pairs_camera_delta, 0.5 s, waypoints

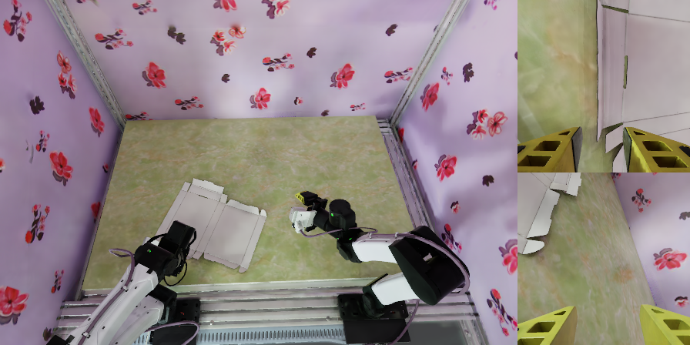R 122 99 982, -67 -40 63, 20 -91 -36, 43. L -251 255 927, -13 19 97, 31 -92 22, 31. Camera 986, 1 -55 -84

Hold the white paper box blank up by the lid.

R: position x=-68 y=+83 z=-26 rotation rx=+23.7 ry=-5.8 rz=-30.3 grip=-1 | L: position x=+0 y=+0 z=+0 rotation rx=+0.0 ry=+0.1 rz=+0.0
